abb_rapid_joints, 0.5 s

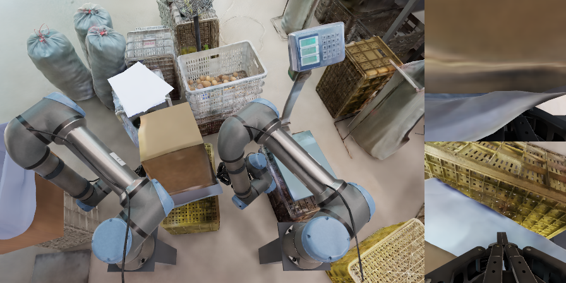R joints -50 -175 -116 51 118 114, 376 2 460, 3 64 -77, -92 -28 -27, 1. L joints -41 -160 -125 -31 73 117, 285 317 458, -22 -70 -68, -81 -26 53, 1. Camera -81 3 1733, 47 1 -88, -1 -100 -2
T_ROB_R: MoveAbsJ [-50.4,-175.1,-116.0,50.5,118.4,114.1], vmax, fine, tool0;
T_ROB_R: g_MoveTo 1.0;
T_ROB_L: MoveAbsJ [-40.6,-159.8,-124.6,-30.8,72.8,117.1], vmax, fine, tool0;
T_ROB_L: g_MoveTo 1.4;

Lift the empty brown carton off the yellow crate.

T_ROB_R: MoveAbsJ [-50.8,-171.6,-117.5,48.6,118.8,113.6], vmax, fine, tool0;
T_ROB_R: g_MoveTo 1.2;
T_ROB_L: MoveAbsJ [-41.6,-156.2,-125.1,-34.0,72.1,116.8], vmax, fine, tool0;
